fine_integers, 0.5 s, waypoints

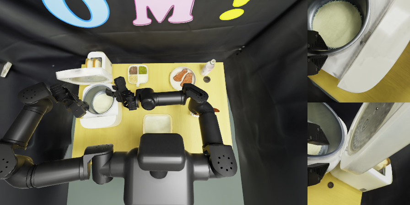R 404 312 184, 42 70 -58, 56 -70 -44, 38. L 277 467 184, -5 3 -100, -63 78 6, 11. Camera 152 7 1029, 19 2 -98, 0 -100 -2
40366,31211,18380,-22609,-5316,-8342,3813,27749,46742,18377,10301,-29248,-705,1138

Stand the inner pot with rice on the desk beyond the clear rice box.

40338,31228,18324,-22572,-5346,-8299,3692,27941,47473,20884,10446,-29351,-1059,0
